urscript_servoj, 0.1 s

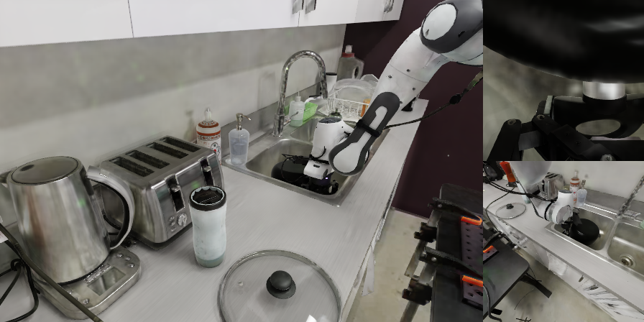R joints -45 72 14 -92 -44 160 -131, 528 -275 63, 1 -2 -100, -74 -67 0, 84. Camera 296 624 703, 47 -75 -46, -84 -54 2
servoj([-0.7821, 1.2581, 0.2523, -1.6127, -0.7643, 2.7904, -2.2821])
rq_move(11)

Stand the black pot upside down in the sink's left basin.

servoj([-0.7382, 1.3714, 0.2116, -1.5117, -0.7814, 2.8453, -2.2712])
rq_move(128)
